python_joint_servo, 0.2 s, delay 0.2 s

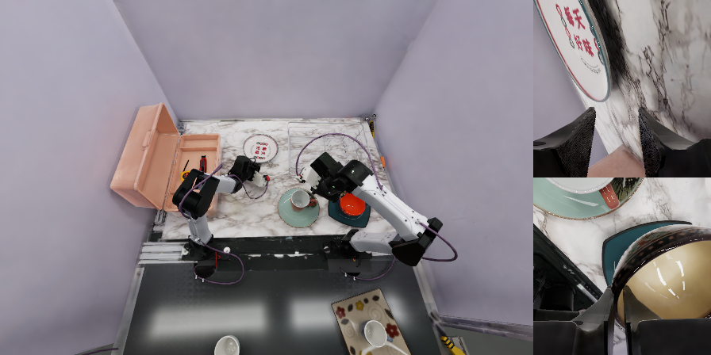R joints 41 69 74 -80 6 -23, 167 -198 200, 24 10 -96, 88 -45 18, 7. L joints -27 104 44 24 1 92, 425 133 39, 71 -37 -60, -52 30 -80, 40. Camera -167 41 950, 49 0 -87, -1 -100 0
right.servo_j([0.722, 1.209, 1.296, -1.397, 0.107, -0.407])
right.gripper.move(0.007)
left.servo_j([-0.475, 1.823, 0.766, 0.422, 0.022, 1.597])
left.gripper.move(0.040)

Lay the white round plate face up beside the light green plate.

right.gripper.move(0.000)
left.servo_j([-0.487, 1.824, 0.764, 0.488, 0.005, 1.571])
